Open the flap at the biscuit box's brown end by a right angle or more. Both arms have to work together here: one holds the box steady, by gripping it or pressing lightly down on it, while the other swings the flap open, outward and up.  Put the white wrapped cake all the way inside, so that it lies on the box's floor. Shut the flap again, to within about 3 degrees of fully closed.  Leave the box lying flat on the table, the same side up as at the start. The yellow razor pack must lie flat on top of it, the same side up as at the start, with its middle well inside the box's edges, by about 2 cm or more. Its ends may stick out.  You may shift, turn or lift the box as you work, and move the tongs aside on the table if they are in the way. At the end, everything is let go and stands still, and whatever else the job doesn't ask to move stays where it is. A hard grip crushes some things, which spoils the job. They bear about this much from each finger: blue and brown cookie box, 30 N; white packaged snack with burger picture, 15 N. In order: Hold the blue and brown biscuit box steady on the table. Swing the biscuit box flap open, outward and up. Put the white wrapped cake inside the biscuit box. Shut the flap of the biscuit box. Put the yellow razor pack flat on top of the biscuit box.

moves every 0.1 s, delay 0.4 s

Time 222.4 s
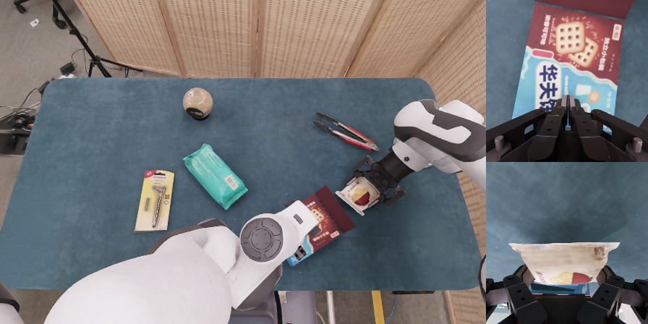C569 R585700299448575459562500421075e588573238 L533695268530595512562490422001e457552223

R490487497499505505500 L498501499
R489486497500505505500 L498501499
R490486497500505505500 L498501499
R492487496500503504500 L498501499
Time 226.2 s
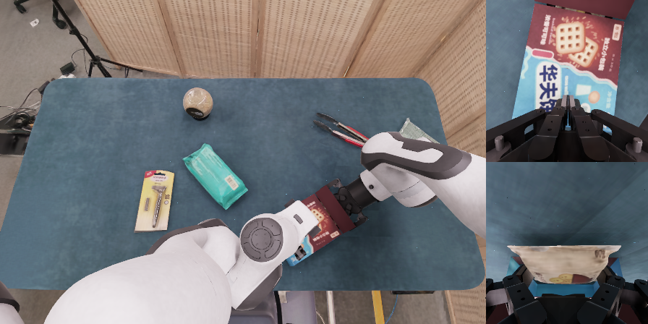C569 R560706285438570464551501414080e584567235 L533695268530595512562490422001e457552223

L498501499
L498501499
L498501499
L498501499
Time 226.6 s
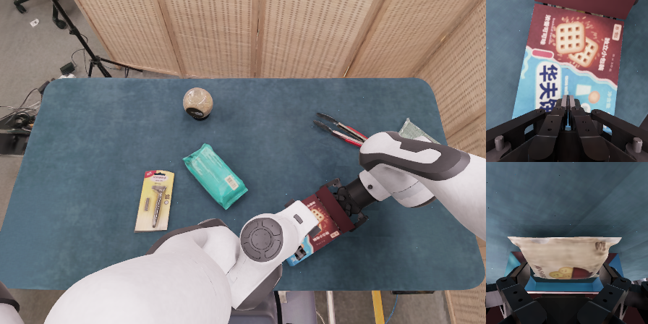C569 R559705284439570464552501414085e582566234 L533695268530595512562490422001e457552223

R512487508499500502500 L498501499
R525474515498500504500 L498501499
R537475523497500505500 L498501499
R546482528497500505500 L498501499
R543492524497500504500 L498501499
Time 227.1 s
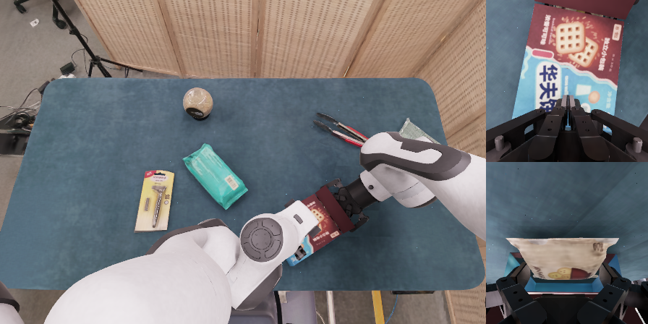C569 R560705284439570464551500414085e583566234 L533695268530595512562490422001e457552223

R540508519496498504500 L498501499
R537521516496497504500 L498501499
R528527511496496503500 L498501499
R522527508497496503500 L498501499
